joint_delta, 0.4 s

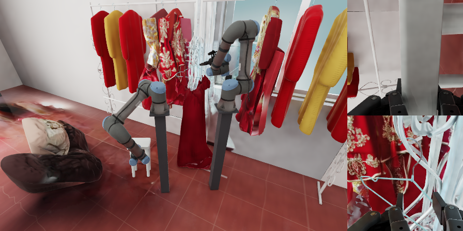R joints -71 -100 -143 40 109 -9, 510 -154 1281, 72 59 -36, 63 -77 1, 39. L joints 40 -210 -84 -45 42 255, 202 556 481, 97 0 -25, -25 3 -97, 37. Camera -1251 210 1756, 85 -3 -52, -5 -100 -2

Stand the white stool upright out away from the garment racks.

R500500500500500500499 L597369748171563643463
